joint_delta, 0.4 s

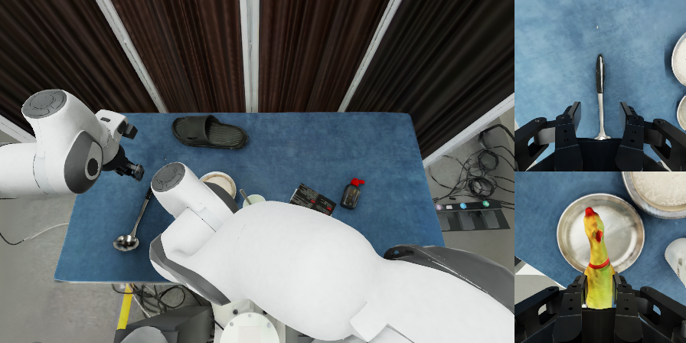R joints 14 14 30 -136 -8 133 -37, 310 68 95, -19 -16 -97, 69 -73 -1, 26. L joints -27 -4 34 -143 4 139 -24, 462 311 179, 0 0 -100, -29 -96 0, 45. Camera 194 -50 893, 37 1 -93, 3 -100 0

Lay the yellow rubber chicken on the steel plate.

R527578477530425533523474 L500500500500500500500501
